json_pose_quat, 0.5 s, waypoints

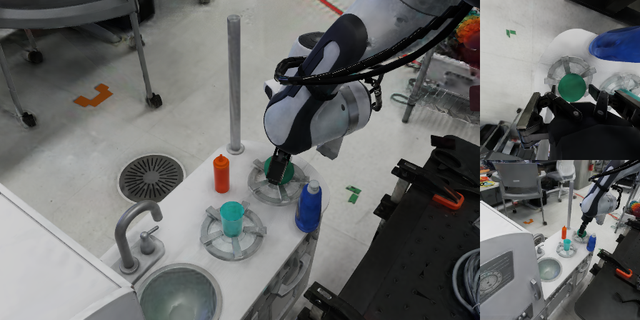R 619 -170 52, 13 4 -99, -34 94 0, 81. Camera 257 404 814, 43 -52 -74, -77 -64 0
{"arm": {"position": [0.619, -0.170, 0.052], "rotation": [0.068, -0.170, 0.983, 0.010], "gripper": 0.081}}

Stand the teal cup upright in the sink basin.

{"arm": {"position": [0.610, -0.139, 0.108], "rotation": [0.065, -0.170, 0.983, 0.011], "gripper": 0.070}}
